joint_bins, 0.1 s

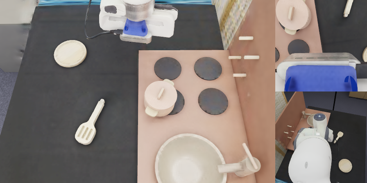R joints 7 0 3 -137 -2 140 65, 492 88 229, 5 -1 -100, -15 -99 1, 36. Camera 944 103 758, -46 -2 -89, -1 100 -2

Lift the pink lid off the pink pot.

131 135 128 133 124 131 140 113
